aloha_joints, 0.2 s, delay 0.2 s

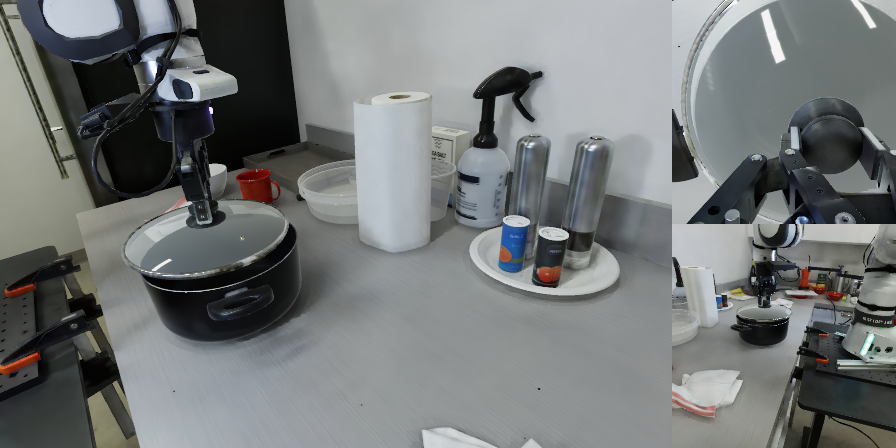R joints -9 -1 -6 -152 -2 151 12, 409 -102 169, -2 2 -100, 42 91 1, 46. Camera 262 -668 396, 50 74 -44, 80 -59 -9
[-0.151, -0.009, -0.103, -2.647, -0.035, 2.633, 0.209, 0.52]

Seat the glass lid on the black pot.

[-0.155, 0.065, -0.109, -2.626, -0.067, 2.703, 0.221, 0.06]
